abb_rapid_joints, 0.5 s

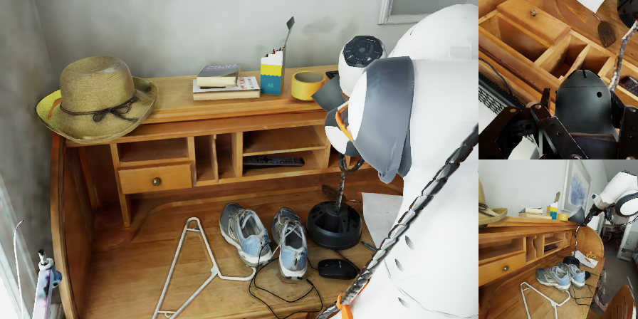R joints -5 -8 -20 -131 -42 166 -4, 593 -262 420, 57 -41 -71, -7 84 -54, 62. Camera -271 269 908, 82 -20 -54, -24 -97 0
MoveAbsJ [-5.0,-8.1,-20.0,-131.4,-41.6,166.1,-3.9], vmax, fine, tool0;
g_MoveTo 61.9;

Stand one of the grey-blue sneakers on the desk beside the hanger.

MoveAbsJ [-5.0,-8.1,-20.3,-131.9,-41.6,167.3,-4.0], vmax, fine, tool0;
g_MoveTo 88.6;
